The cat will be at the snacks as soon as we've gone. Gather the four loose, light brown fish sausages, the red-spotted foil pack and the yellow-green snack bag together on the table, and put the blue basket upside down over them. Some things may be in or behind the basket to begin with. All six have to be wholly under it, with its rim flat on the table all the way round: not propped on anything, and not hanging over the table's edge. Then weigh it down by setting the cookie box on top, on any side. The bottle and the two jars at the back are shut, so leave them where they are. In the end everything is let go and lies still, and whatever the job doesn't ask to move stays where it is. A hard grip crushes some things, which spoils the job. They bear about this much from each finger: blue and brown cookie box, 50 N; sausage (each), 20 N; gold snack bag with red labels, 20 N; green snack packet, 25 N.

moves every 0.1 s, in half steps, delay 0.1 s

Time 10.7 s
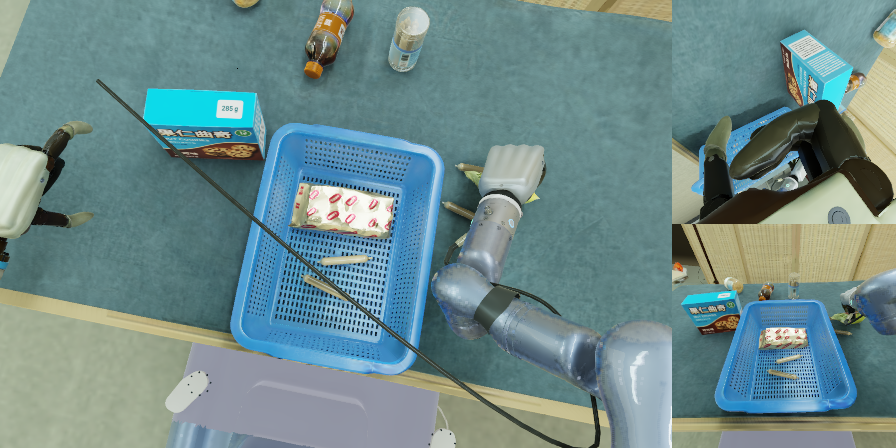C577 R576688306500600500522500598032e569599236 L421653300560572534514449585106e377585226

R502502500500500500538
R500502500500500500538
R500502500500500500520
R500502500500500500505
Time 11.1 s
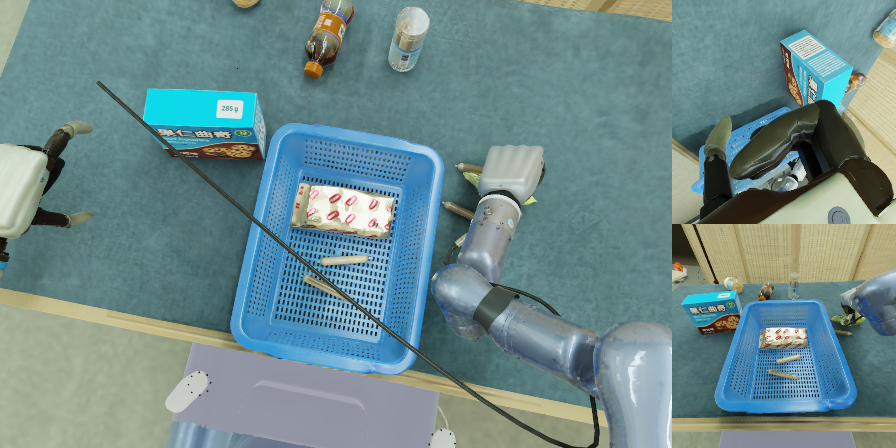C577 R576689306500600500522500598057e569600236 L421653300560572534514449585106e377585226

hold
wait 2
R500480500
R500460500
R503424504
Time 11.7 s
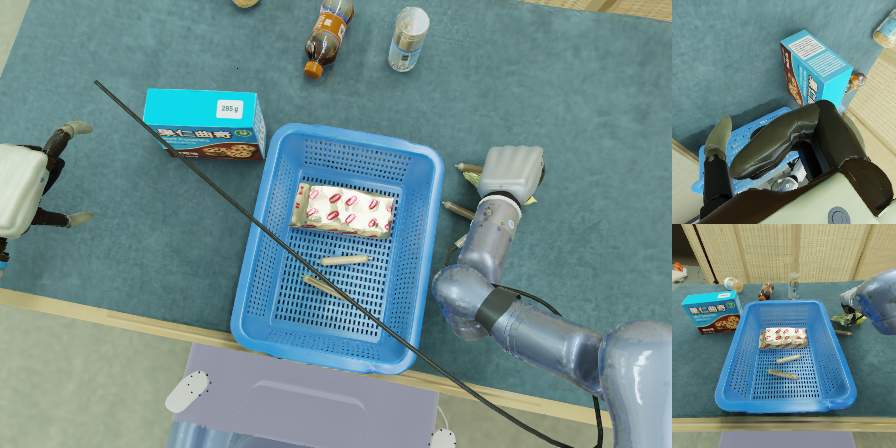C577 R576687305499600499521501598058e570597236 L421653300560572534514449585106e377585226

R500404502
R503436504
R500480502
hold
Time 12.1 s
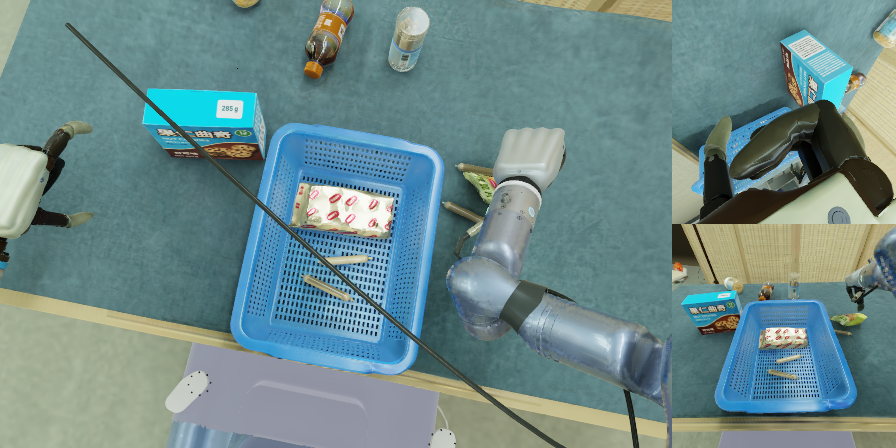C577 R576673306500600500522500598058e574587237 L421653300560572534514449585106e377585226

hold
hold
R481494498500500502506
R462488493501500506506
R443482491502498510510
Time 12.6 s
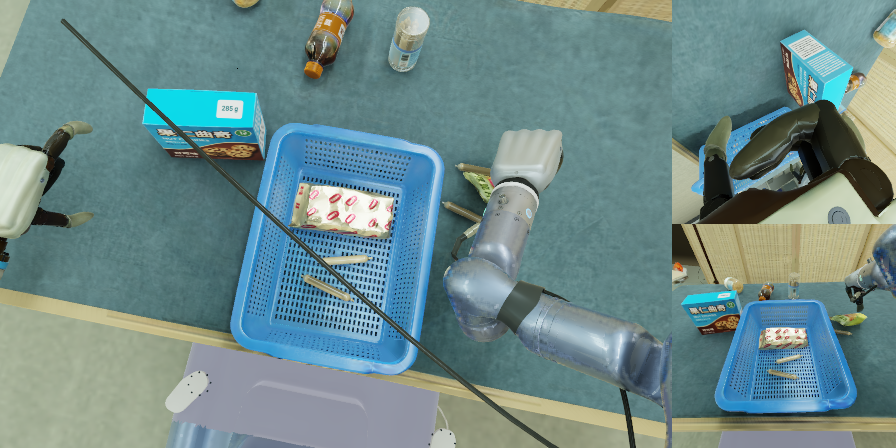C577 R574673305499600500522500598059e574587237 L421653300560572534514449585106e377585226

R437476490500498512509
R450478494502500510506
R451476491502500510511
R442474487503498514511
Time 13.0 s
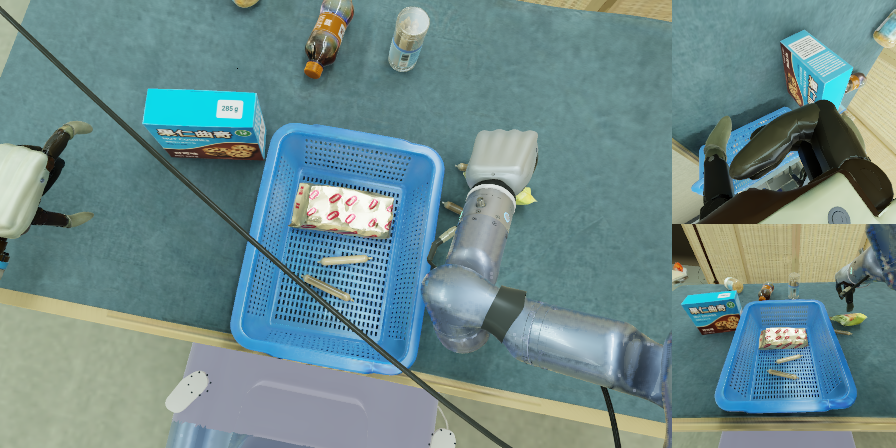C577 R562669303491600500520501598067e572585239 L421653300560572534514449585106e377585226

R437470490503498516507
R438478488499500516511
R433486489498498519511
R434490489498498519507
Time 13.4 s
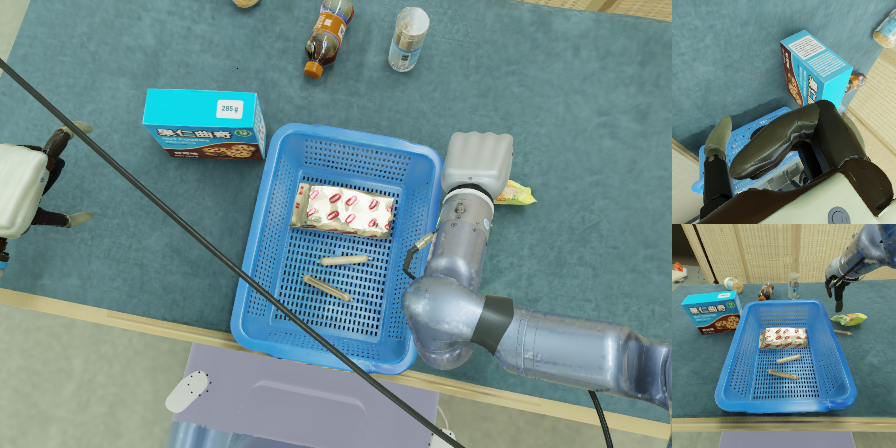C577 R549664300480598500519503598078e570582240 L421653300560572534514449585106e377585226

R434500489494500520510
R430512487492500520509
R431516489490500520506
R433522491492500520508
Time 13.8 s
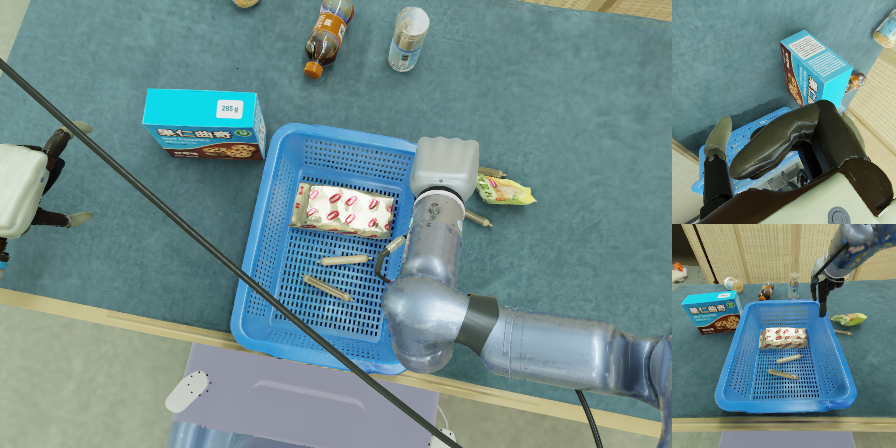C577 R535665298466594496518511598086e567583241 L421653300560572534514449585106e377585226

R436526495491500518508
R435530493491498516505
R442526497494498511506
R453526499498500509506
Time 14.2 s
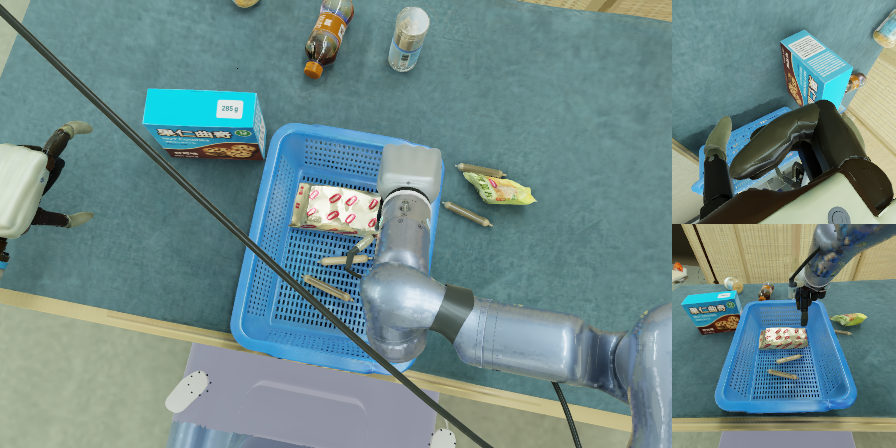C577 R523671297455589490515518597092e563587241 L421653300560572534514449585106e377585226

R464522501499500506505
R470518502
R476512503498500502500
R482510502
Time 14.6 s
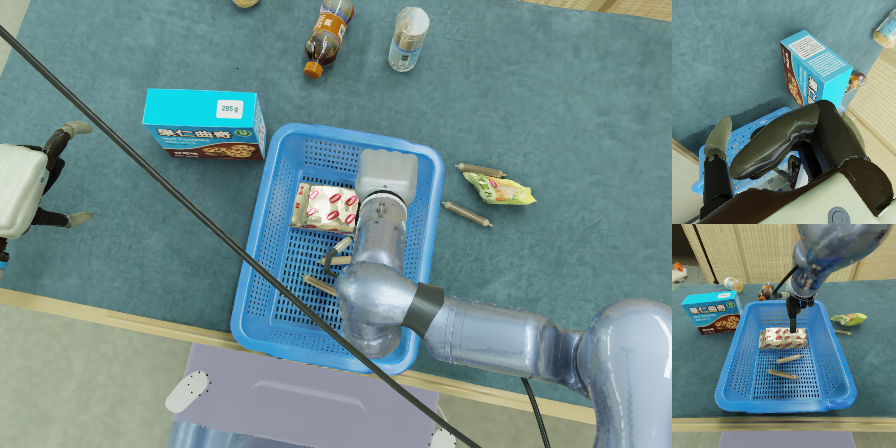C577 R516675297452587489515520597094e558591242 L421653300560572534514449585106e377585226

R486508503
R486508501
R488508500
R488506502500498502500
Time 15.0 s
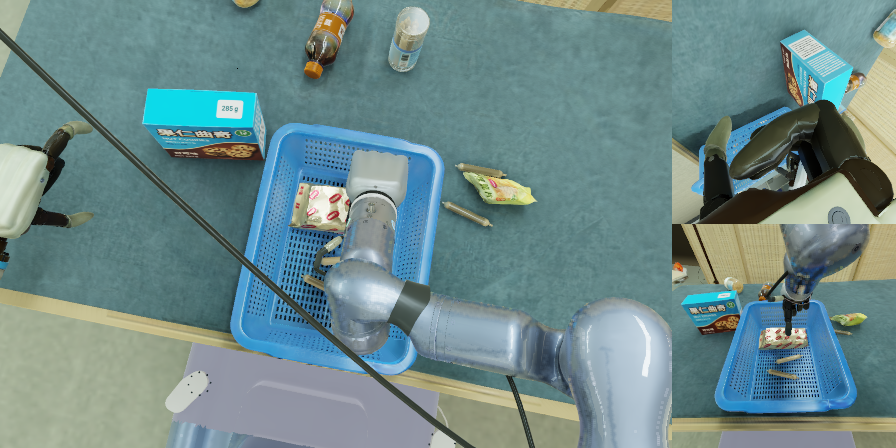C577 R513677297452587489515521597094e555592242 L421653300560572534514449585106e377585226

R488506502
R490506502
R494504501
hold
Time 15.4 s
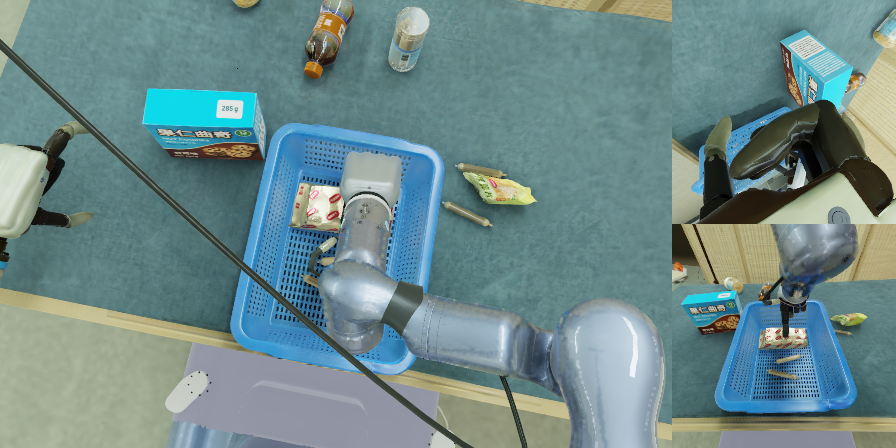C577 R511678297451586488514521597094e554593242 L421653300560572534514449585106e377585226

hold
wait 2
R500514500508500498500
R500528500514500499500
R501542496518500496500
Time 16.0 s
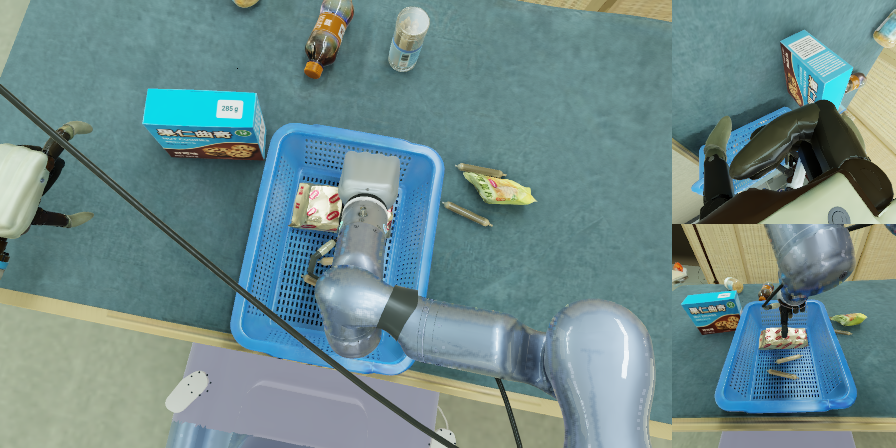C577 R510680297451587492514517598094e553596241 L421653300560572534514449585106e377585226

R504546499524500495500
R504542497521498494500
R504534497515498495500
R502516500508500498492
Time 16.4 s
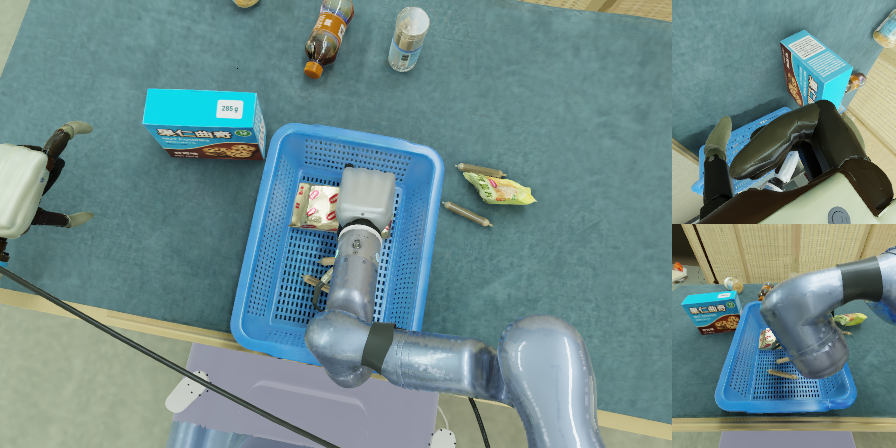C577 R510689297453588504514502599094e550605238 L421653300560572534514449585106e377585226

R504504499502500500492
R505498503502502500484
R502500502500502500484
R502500500500500500489
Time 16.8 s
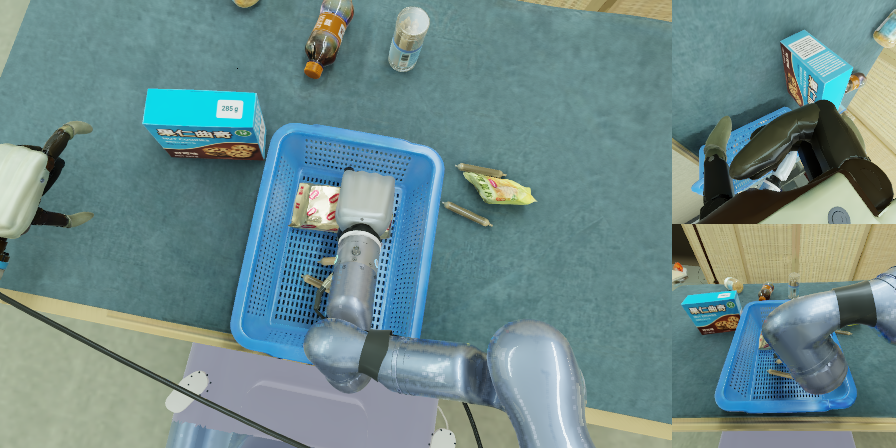C577 R511690297453588507514500599080e549607237 L421653300560572534514449585106e377585226

R500500500500500500495
hold
hold
hold
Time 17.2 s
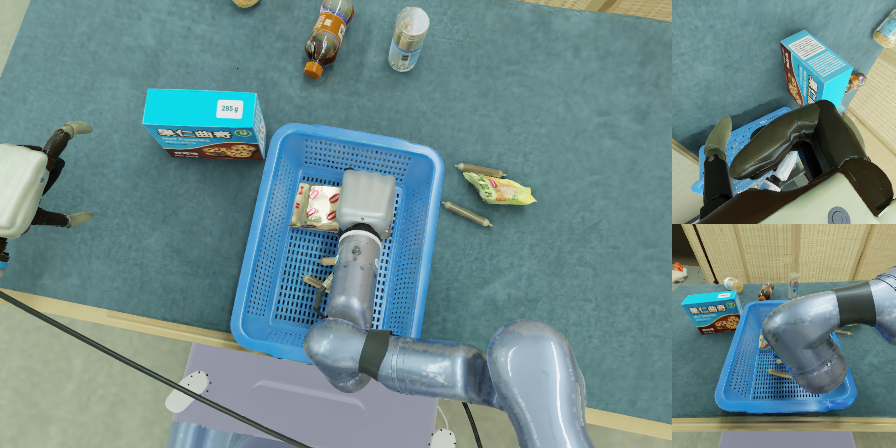C577 R511690297453588507514500599072e549607237 L421653300560572534514449585106e377585226

hold
R500500498500500500492
R500500500500500500492
R500500500500500500484
R500500500500500500484
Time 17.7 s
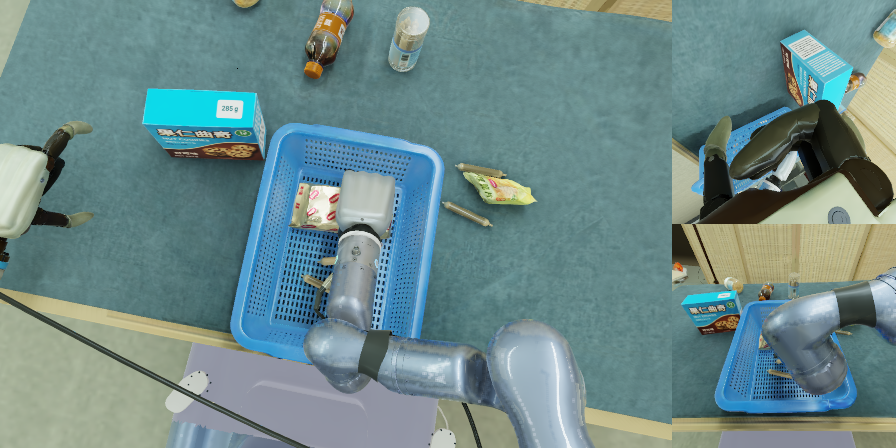C577 R511690297453588507514500599060e549607237 L421653300560572534514449585106e377585226

R500500500500500500484
R500500500500500500492
R500500500500500500492
R500486500494500499492
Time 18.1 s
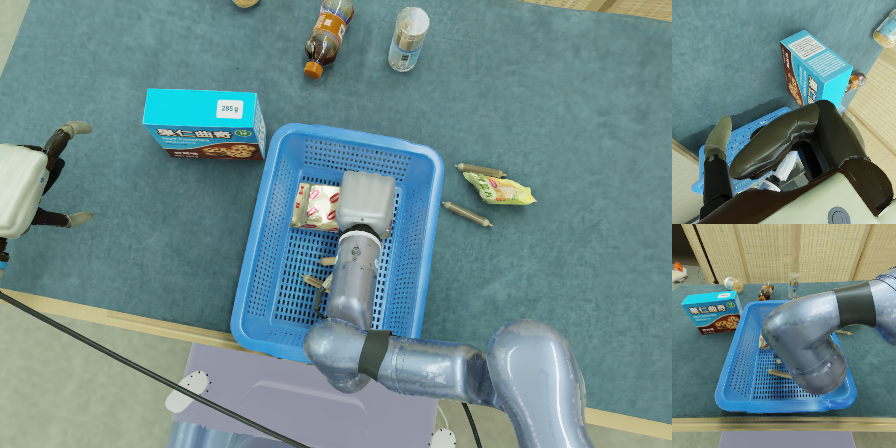C577 R511690297453588507514500599056e549606237 L421653300560572534514449585106e377585226

R500472502486500501490
R499446506475500505490e524426528
R501430504465500507490e526408529
R497450505481502506490
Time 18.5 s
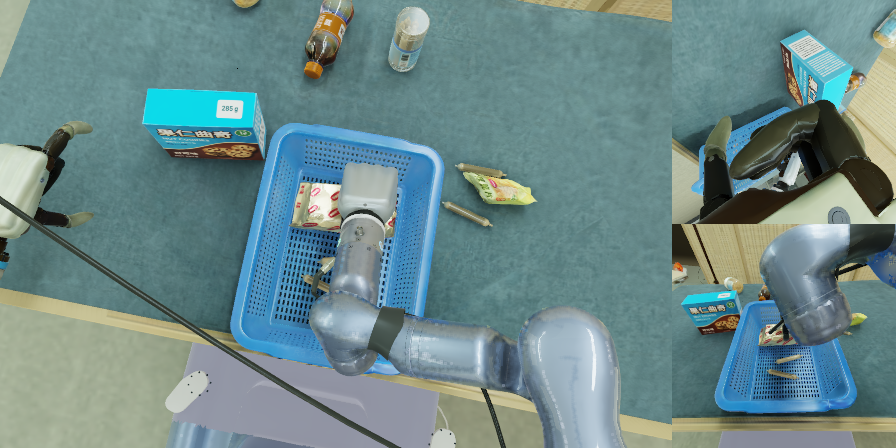C577 R511683297453588493513515598056e552599240 L421653300560572534514449585106e377585226

R494484501495504505490
R497504495
hold
hold
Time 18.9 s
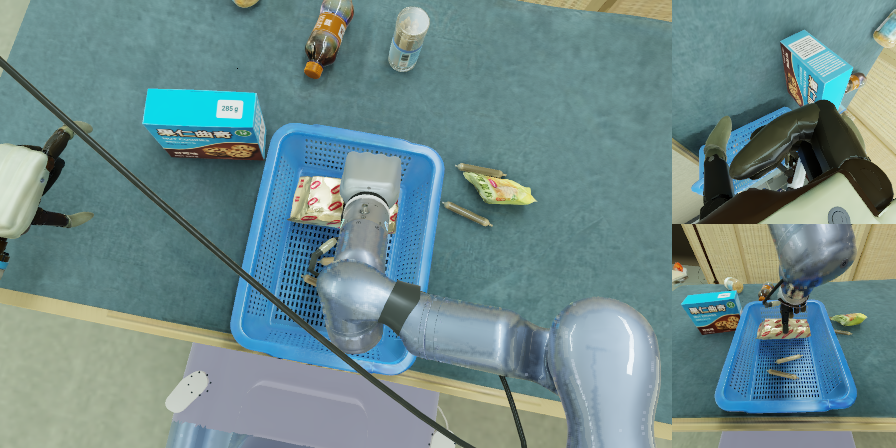C577 R511679297451586489514521597056e554592242 L421653300560572534514449585106e377585226

hold
R502478502
R504456501
R521430502502502498490
R533418500
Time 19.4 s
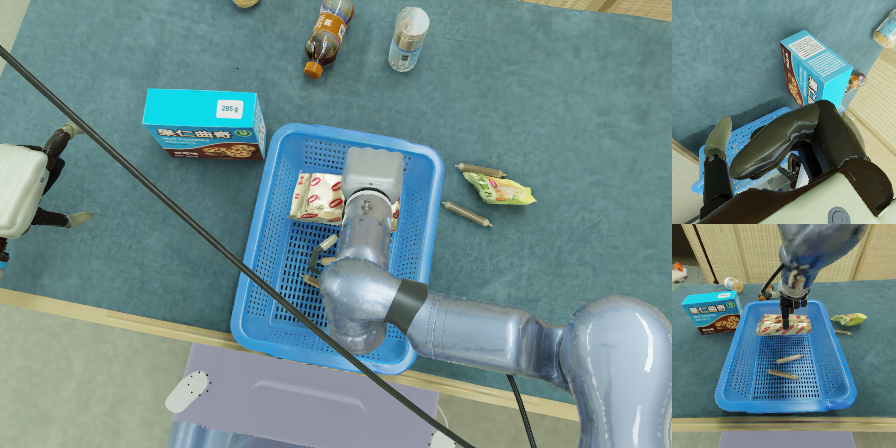C577 R512673297451587489514521597056e556588243 L421653300560572534514449585106e377585226

R560420494504508497490
R581430486508512498490
R586458481508512498490
R576478485508512498490
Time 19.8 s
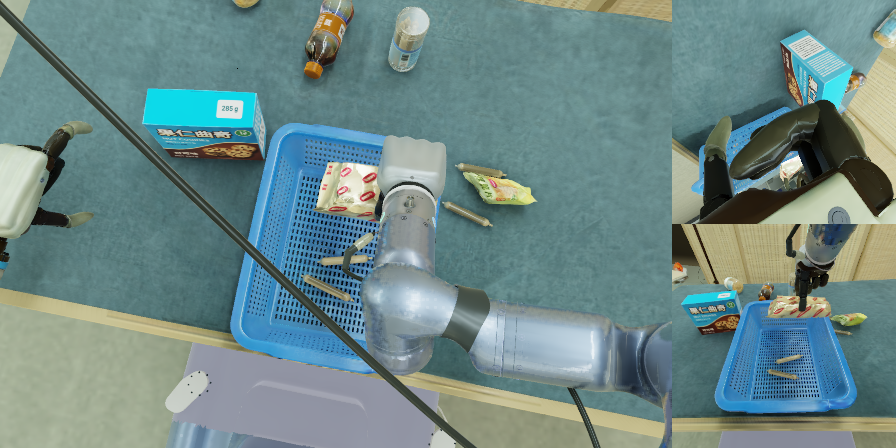C577 R524658295452587494519517597056e566579241 L421653300560572534514449585106e377585226

R572486483506510499490
R547492491504506499490
R549496490506508499490
R560498484506508501490
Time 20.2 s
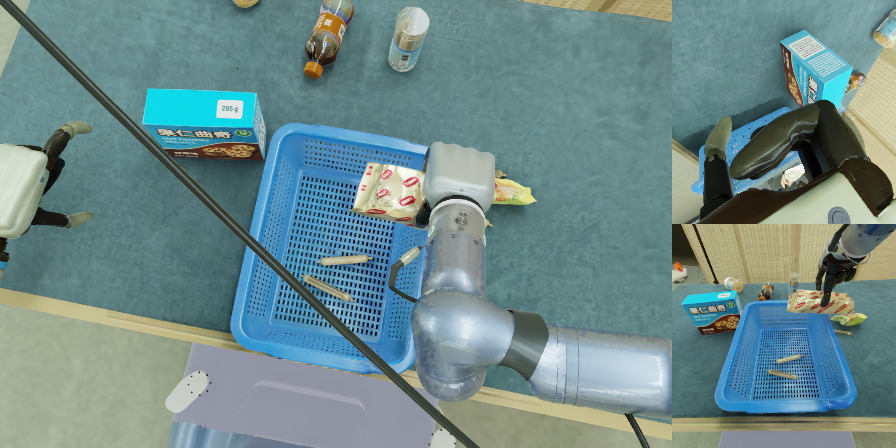C577 R535655292451587501525513596056e575576237 L421653300560572534514449585106e377585226

R580500482506510499490
R549498490504506499490
R545504489504506499490
R558508484506508499490
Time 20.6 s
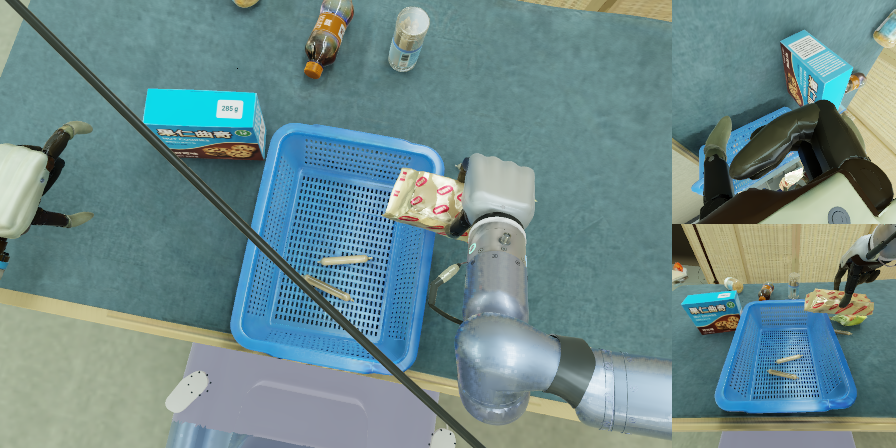C577 R547655289451587506530510595056e583576233 L421653300560572534514449585106e377585226

R577512478505510497490
R547506489504504497490
R543514489502504498490
R552522483
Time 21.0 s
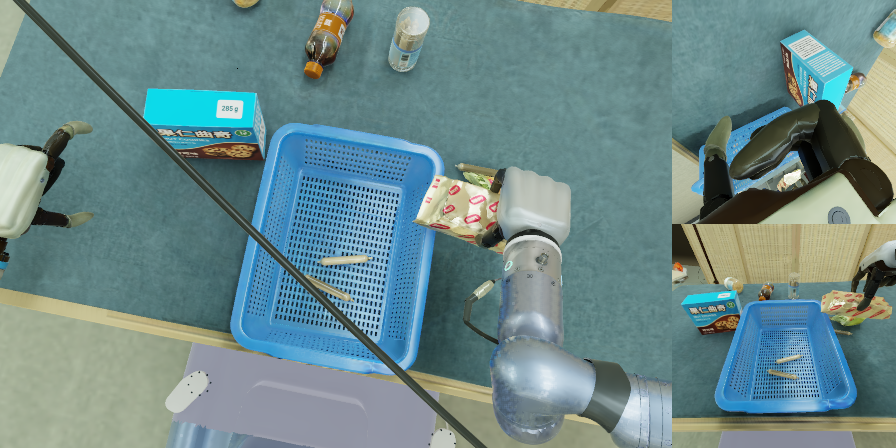C577 R558657286453587511534506594056e590577227 L421653300560572534514449585106e377585226

R571528478502506498490
R540516488
R536524489500504498490
R546534487502504498490
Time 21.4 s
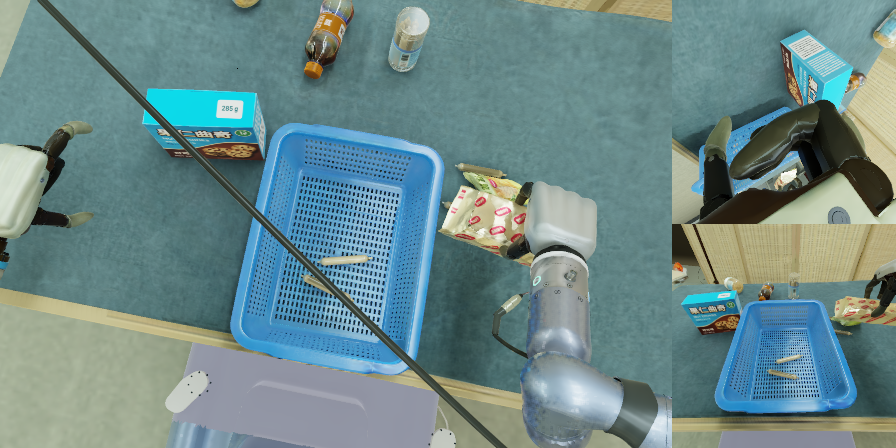C577 R568662283454588514537505593056e595579222 L421653300560572534514449585106e377585226

R561546480500506498490
R535528489
R533530491502504498490
R541542492
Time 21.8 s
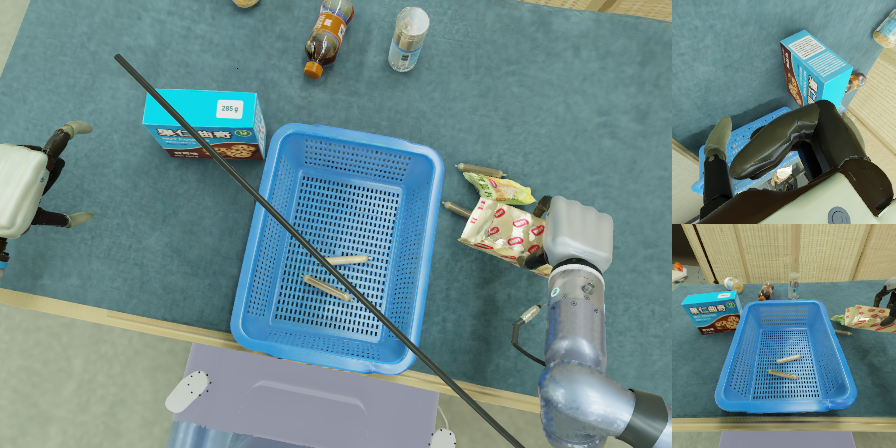C577 R577668281455588516539504592056e599582217 L421653300560572534514449585106e377585226

R554554483500506498490
R531532492
R527534493502504498490
R536548495
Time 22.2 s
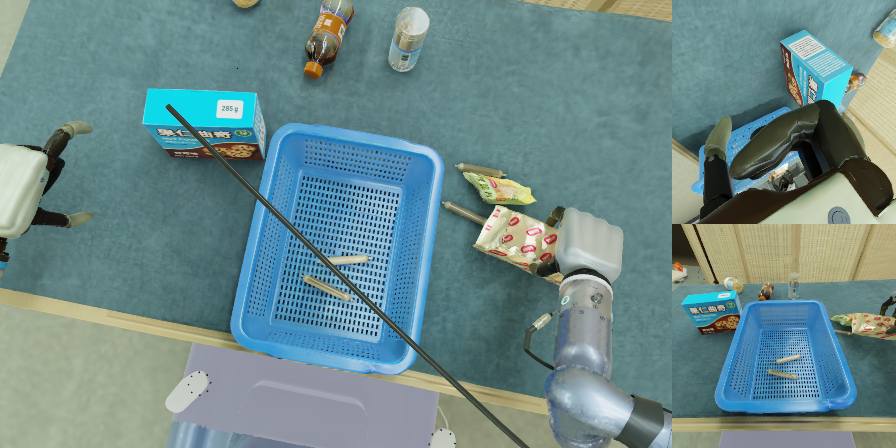C577 R585677279457588518542502591056e600588213 L421653300560572534514449585106e377585226

R542556487502506498490
R535546493
R531546494502504500490
R522532496
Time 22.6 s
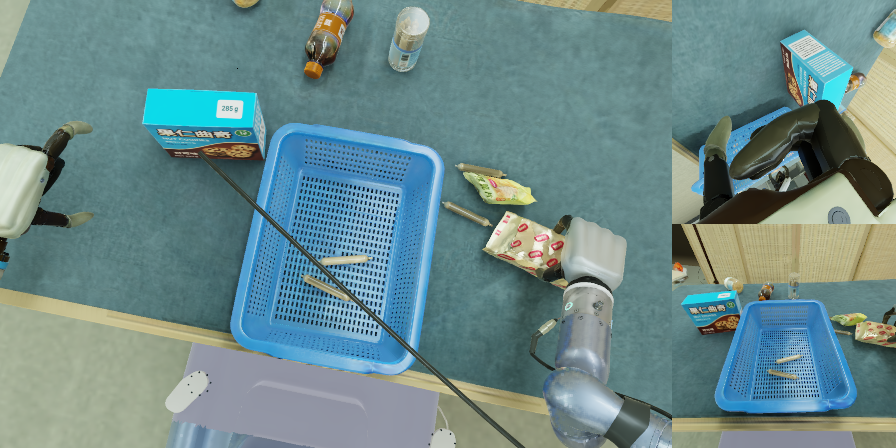C577 R592686278458588521546500589056e600594210 L421653300560572534514449585106e377585226

R505520495
R500510500
R502508498
R502504498500500500540
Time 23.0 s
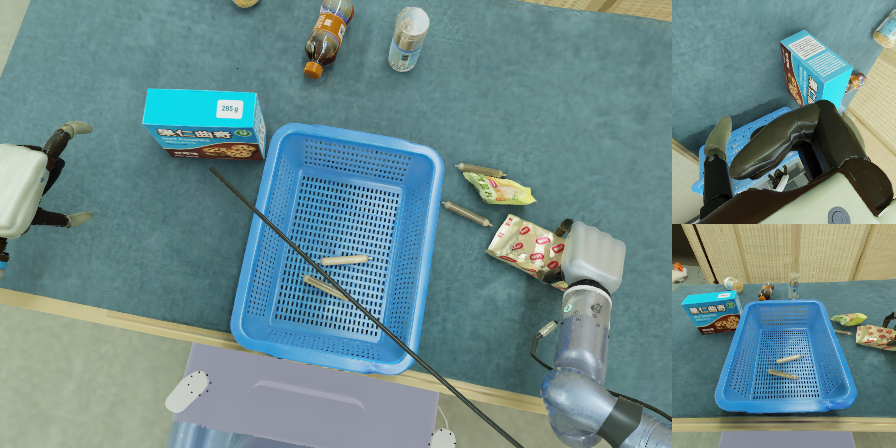C577 R594690278458588522546500589056e600598209 L421653300560572534514449585106e377585226

R502500498500500500540
R502500498500500500531
R502502498500500500515
R502502498500500500508
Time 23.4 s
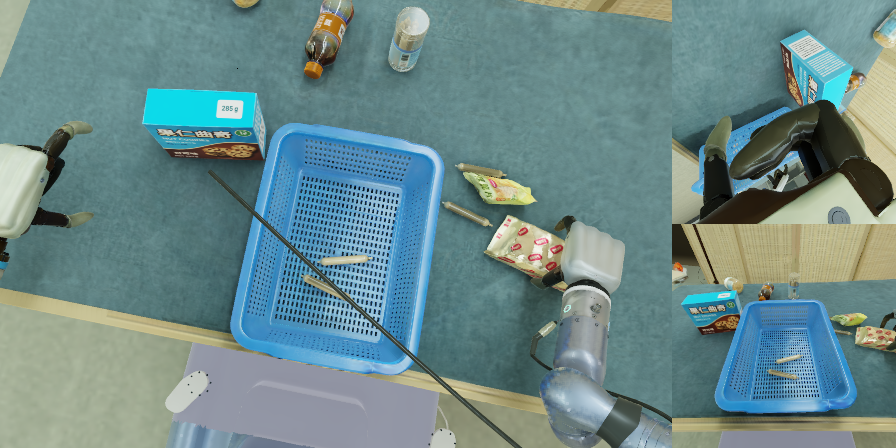C577 R594690278458588522546500589092e600598209 L421653300560572534514449585106e377585226

hold
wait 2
R500480500
R500460500
R505426503
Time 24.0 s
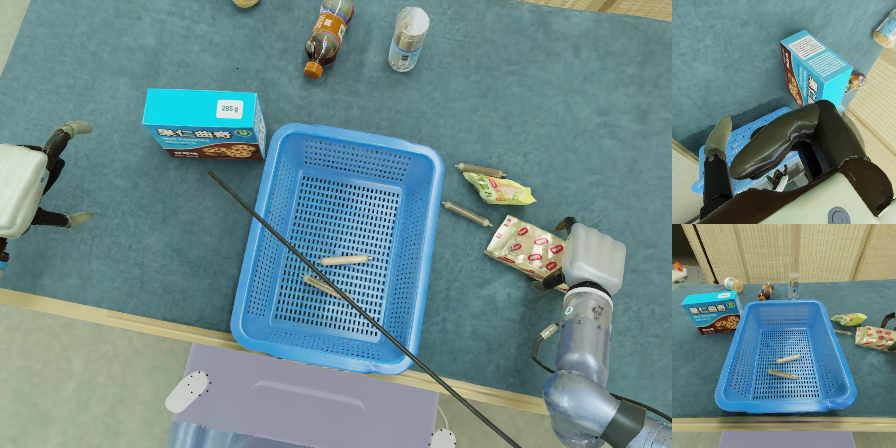C577 R594688277458588521546500589094e601595209 L421653300560572534514449585106e377585226

R503406504
R503438505
R500480502
hold
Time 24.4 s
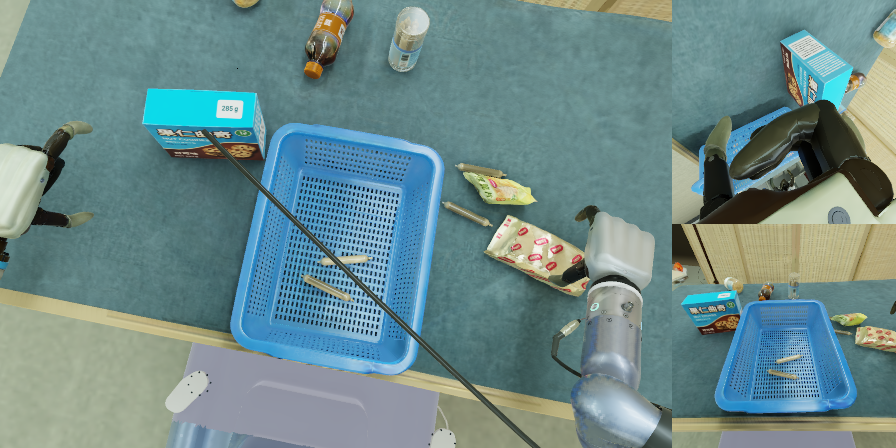C577 R594675278458588522546500589094e603585209 L421653300560572534514449585106e377585226

hold
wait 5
R480498504498496500500
R461496508498492500500
R441490510498488500493
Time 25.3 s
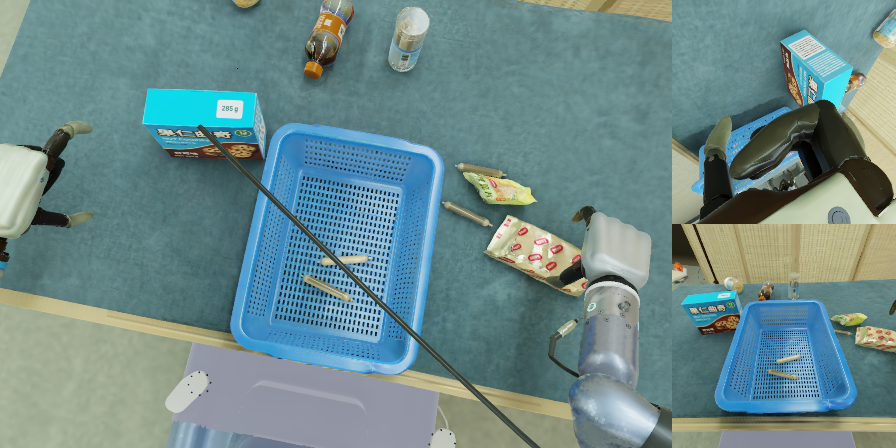C577 R592675278458588520544500590095e603585210 L421653300560572534514449585106e377585226

R433488509498486500493
R441490510498488502500
R442488507498488502491
R436484507498486500492
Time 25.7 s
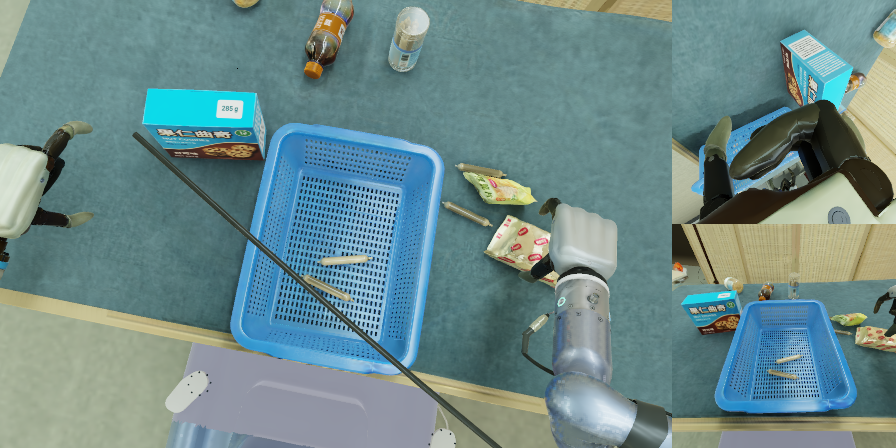C577 R579672280456589515536502593091e600585214 L421653300560572534514449585106e377585226

R430482508500484500500
R432480508500486502492
R432478508500486502492
R432476508500484502500
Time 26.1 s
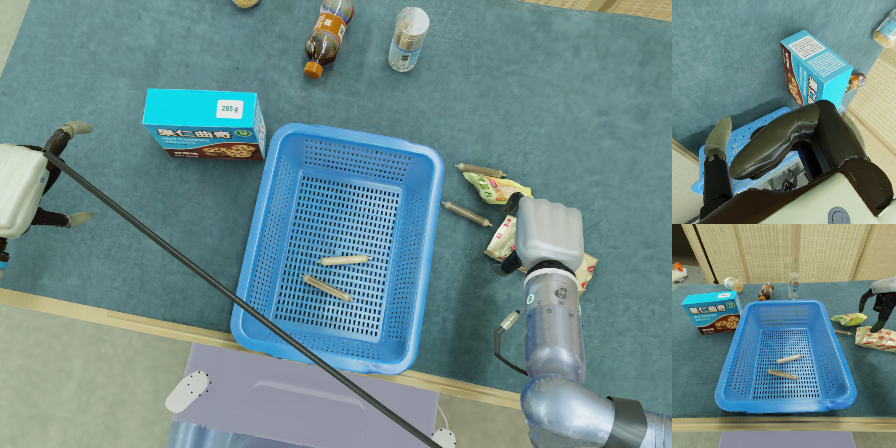C577 R566668281455589510526502597079e597584220 L421653300560572534514449585106e377585226

R430480506500482502491
R429484504500482500492
R429486504500482502500
R429492504502482502489
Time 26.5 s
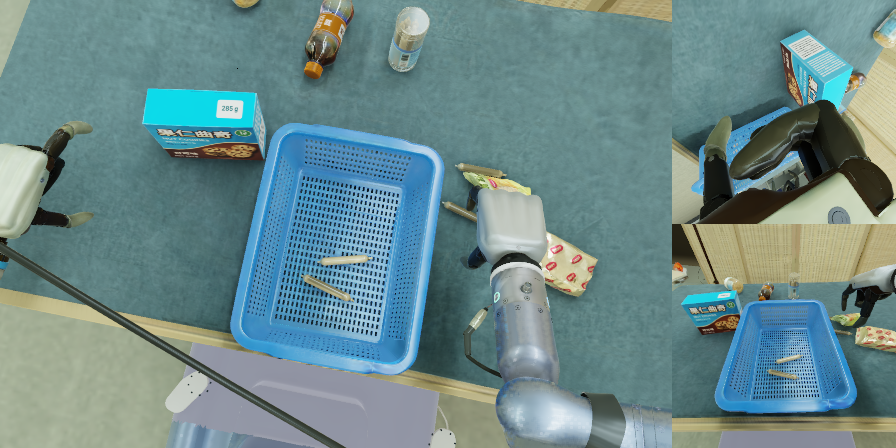C577 R552664282454588504513502599068e592583225 L421653300560572534514449585106e377585226

R427498502502480502492
R425500503502478502500
R429512502502478502488
R431522500502478502487
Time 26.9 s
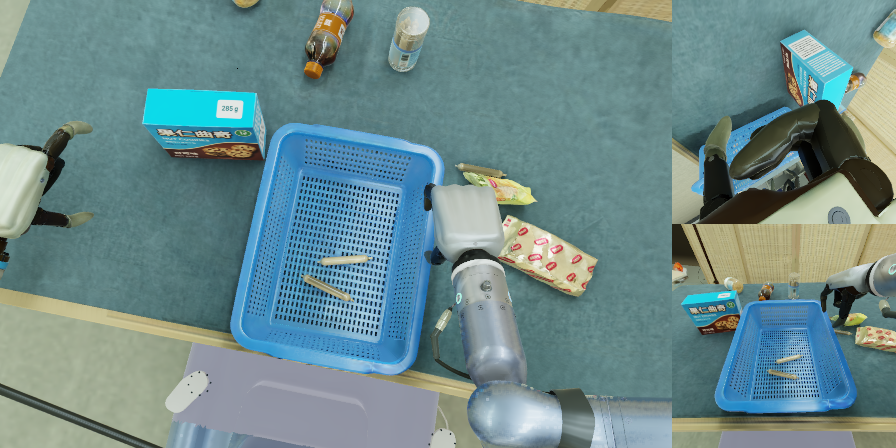C577 R537664283453588499499501600056e587585229 L421653300560572534514449585106e377585226

R433526499502478500500
R441536500502480502495
R446548497500484502495
R452552493498486502500
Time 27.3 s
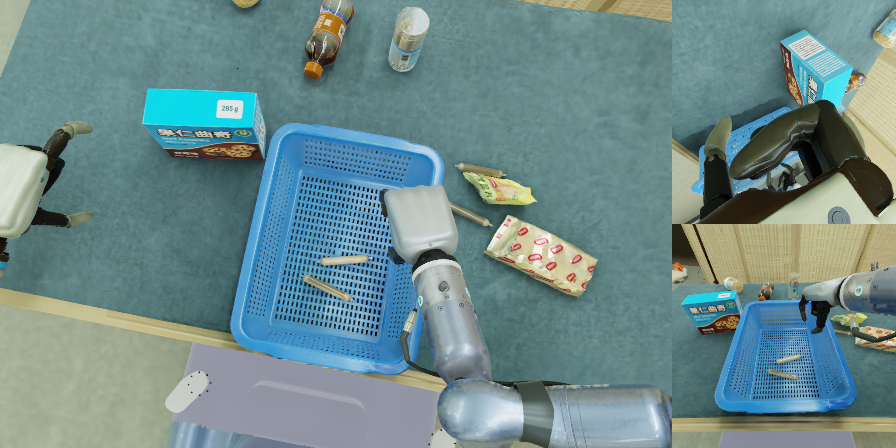C577 R524670283453588494484499599043e582591232 L421653300560572534514449585106e377585226

R458550496498488502500
R471546496498492502500
R478540494
R485532495500496500500
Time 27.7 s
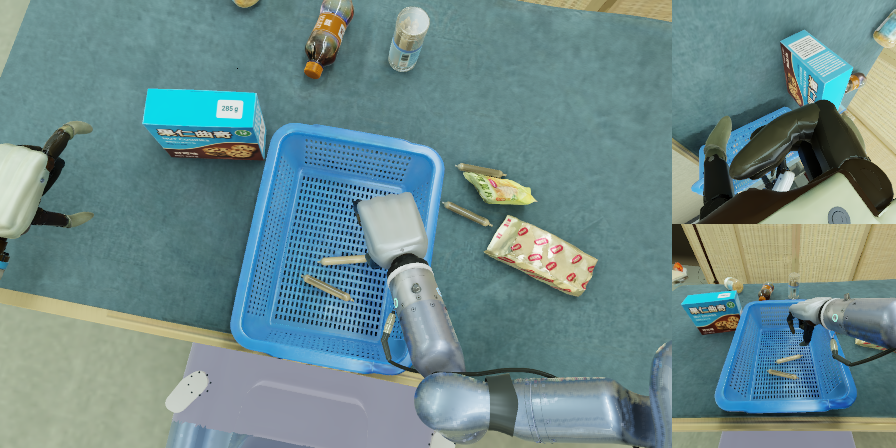C577 R517680283452587490478499598042e578598232 L421653300560572534514449585106e377585226

R487524498
R491520498498498502500
R491518498
R495516497
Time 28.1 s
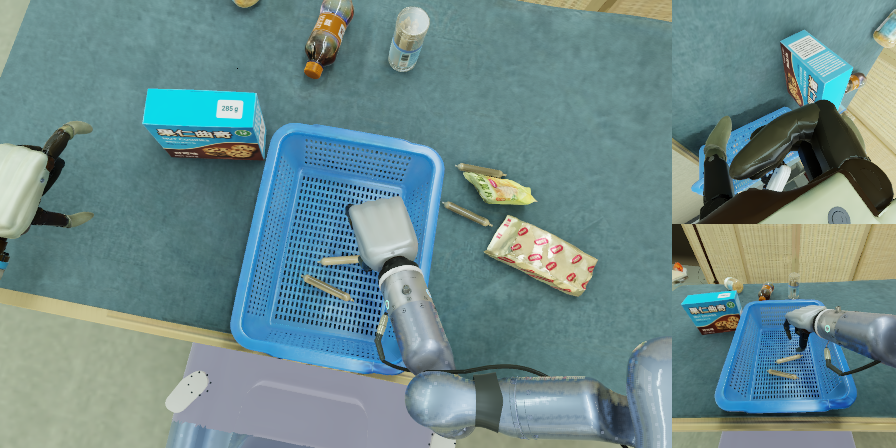C577 R515685282452587489476500597042e576602232 L421653300560572534514449585106e377585226

R493514497500498500500
R495514497
R495514497
R495514497498498502500
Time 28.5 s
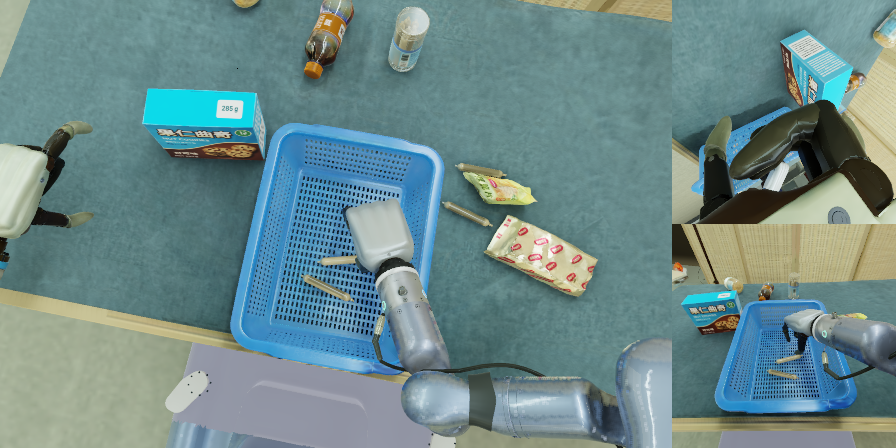C577 R514687282452587488475499597042e575604231 L421653300560572534514449585106e377585226

R495508497
R498504498
hold
hold
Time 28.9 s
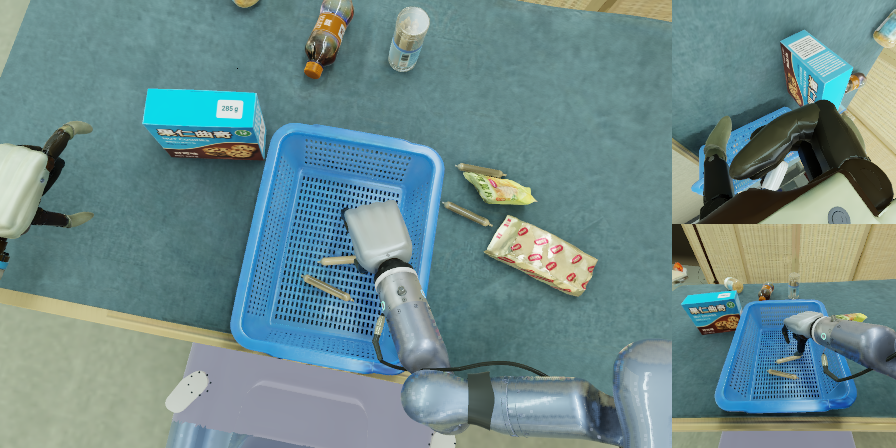C577 R514688282451587487475500597042e575604231 L421653300560572534514449585106e377585226

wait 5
R497500495
R494500491
R492498489
R492498491
R492498491
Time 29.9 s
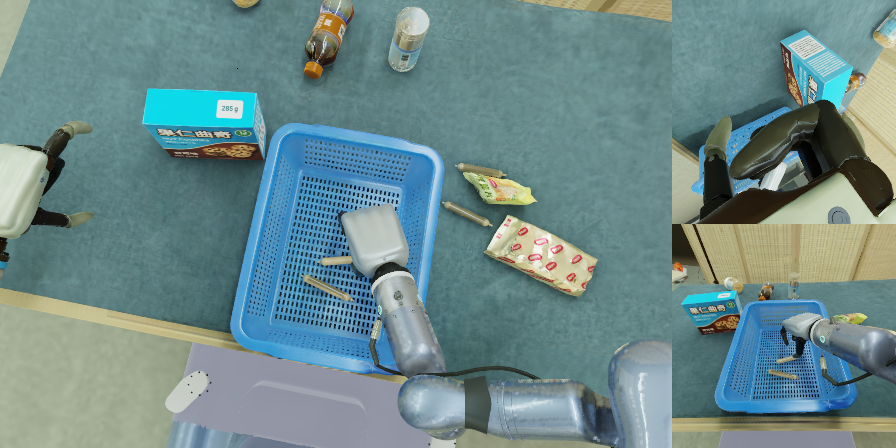C577 R512688280451586487475500597042e574605231 L421653300560572534514449585106e377585226

R495498495
R495502495
R495506493
R494506491
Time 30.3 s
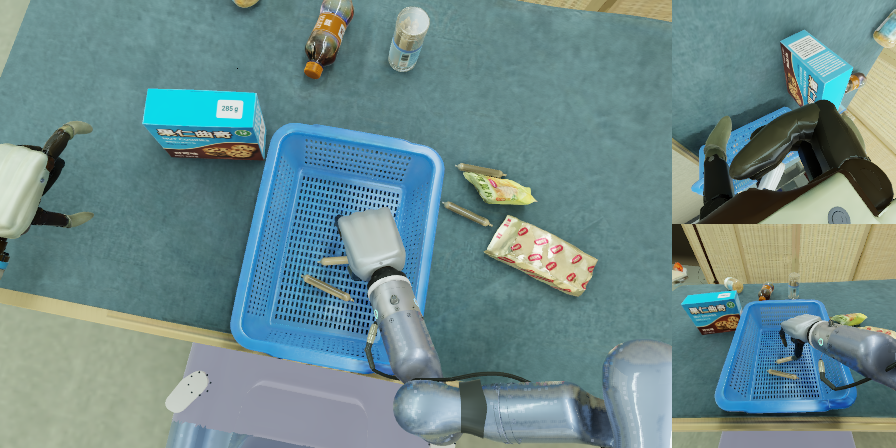C577 R511689279451586487475500597042e573606231 L421653300560572534514449585106e377585226

R496506493
R495508495
R495506495
R499508496
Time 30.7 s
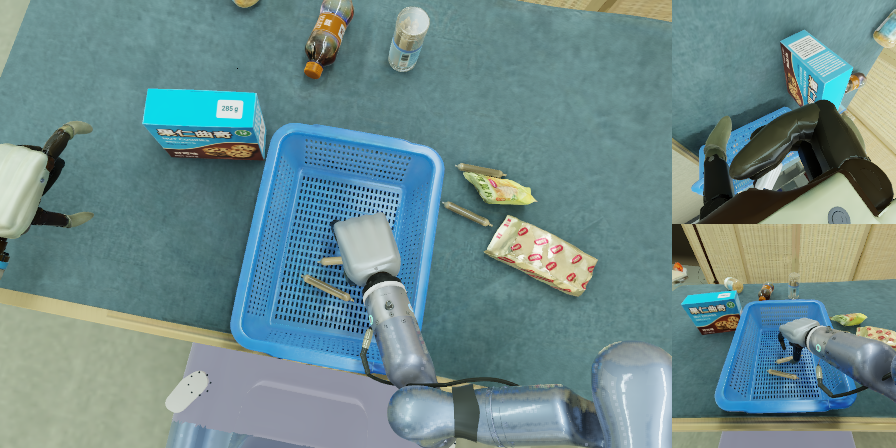C577 R509690277451586487474500597042e572608230 L421653300560572534514449585106e377585226

R502510500
R502512500
R498510500
R498508498
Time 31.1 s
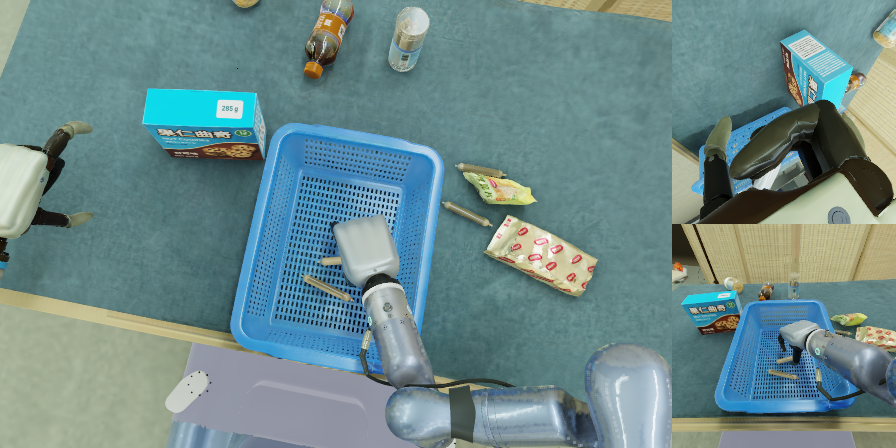C577 R509692277451586487475500597042e571609230 L421653300560572534514449585106e377585226

R500506500
R502506500
R502506500
R500506498
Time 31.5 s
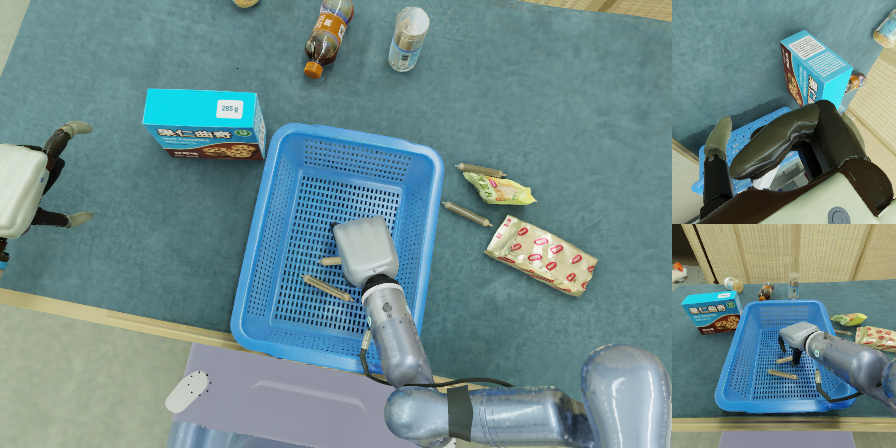C577 R510693277451586487475500597042e571610230 L421653300560572534514449585106e377585226

R500506500
R500506500
R500504500
R500504498
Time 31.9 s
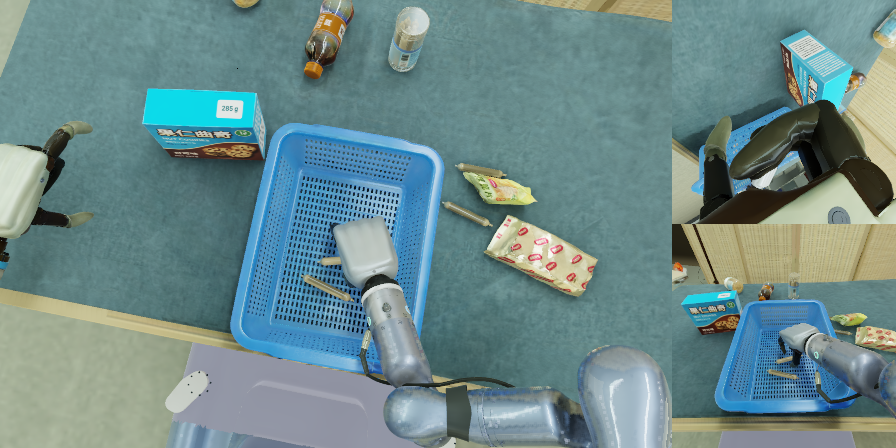C577 R509694277451586487475500597042e571611229 L421653300560572534514449585106e377585226

R500504500
R500506500
R500506500
R500500500
